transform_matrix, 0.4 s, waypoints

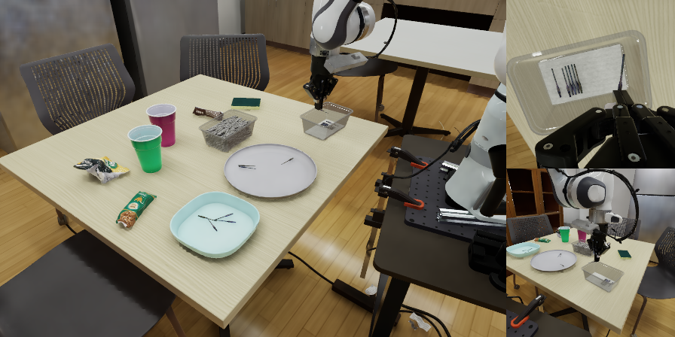R 458 -238 103, -1 -1 -100, 51 86 -1, 3. Camera 215 790 583, 35 -74 -58, -91 -42 -1
matrix: -0.857 0.515 -0.009 0.458 0.515 0.857 -0.007 -0.238 0.004 -0.011 -1.000 0.103; gripper: 0.003

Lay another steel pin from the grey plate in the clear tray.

matrix: -0.938 0.345 -0.003 0.452 0.345 0.938 0.002 -0.283 0.004 0.000 -1.000 0.077; gripper: 0.000
